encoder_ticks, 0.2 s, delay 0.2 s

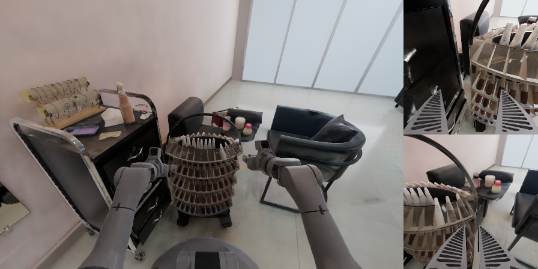R joints -68 -6 -1 -111 2 -55 8, 526 -207 754, 83 12 -55, 15 -99 0, 25. L joints 67 0 0 -103 1 55 1, 516 231 690, 77 2 -64, 1 -100 -1, 119. Base. Camera -115 23 1314, 83 1 -55, 1 -100 1
1273,1978,2034,790,2066,1418,2140,25,2810,2043,2051,876,2056,2679,2058,119,0,0,2048

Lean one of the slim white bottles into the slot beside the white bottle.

1306,1967,1985,822,2077,1484,2184,19,2810,2043,2051,876,2056,2679,2058,119,0,0,2048
